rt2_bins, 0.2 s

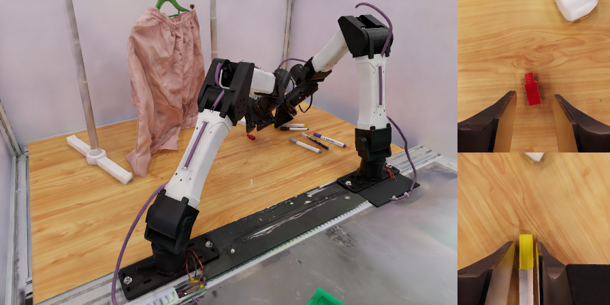R 402 -276 21, 39 64 -66, 85 -53 -1, 23. L 368 -146 46, 74 -6 -67, -8 -100 0, 36. Camera -422 409 532, 74 -43 -52, -50 -86 0

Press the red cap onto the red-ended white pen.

0 127 128 140 128 128 128 186 129 129 123 128 127 128 149
